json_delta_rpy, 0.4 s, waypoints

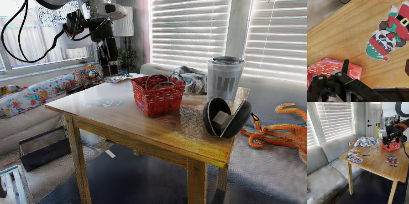R 390 85 98, -6 -27 -96, 20 94 -28, 88. Camera 106 -439 248, 61 69 -39, 74 -67 -2

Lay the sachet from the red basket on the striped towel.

{"arm": {"position": {"x": 30.6, "y": -35.0, "z": 34.2}, "grip": 0.59}}
